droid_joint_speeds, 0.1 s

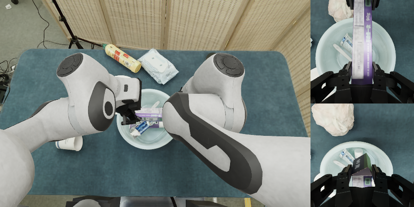R joints 24 -16 -3 -153 17 140 53, 379 -66 200, -1 22 -98, -100 -2 0, 39. L joints -21 -18 3 -157 -33 141 50, 374 77 200, 1 -37 -93, -100 -5 0, 36. Camera 144 4 860, 38 1 -93, 6 -100 1

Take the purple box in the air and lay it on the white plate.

[0.00, 0.00, 0.00, 0.00, 0.00, 0.00, 0.00, 0.06, 0.01, 0.00, -0.01, 0.00, 0.00, 0.00, 0.01, 0.58]
